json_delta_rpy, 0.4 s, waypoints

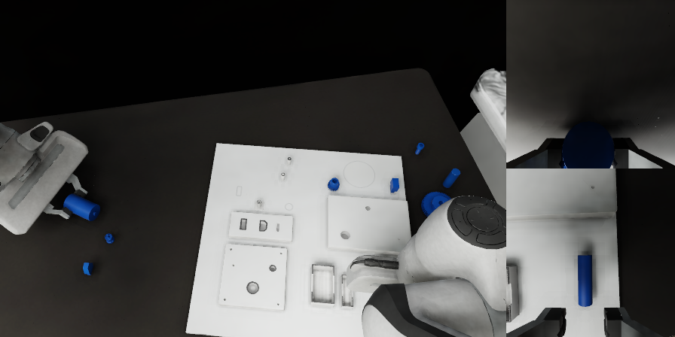R 305 -267 56, 2 0 -100, -30 -95 0, 28. L 594 275 21, -40 -59 -70, 82 -57 1, 33. Camera 143 7 765, 53 -9 -85, -18 -98 0

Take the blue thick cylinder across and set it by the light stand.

{"right": {"position": {"x": 2.2, "y": 0.4, "z": -32.7}, "rotation": {"roll": 0.1, "pitch": 0.7, "yaw": 0.0}, "grip": 0.37}, "left": {"position": {"x": 0.1, "y": -0.1, "z": 0.2}, "grip": 0.00}}
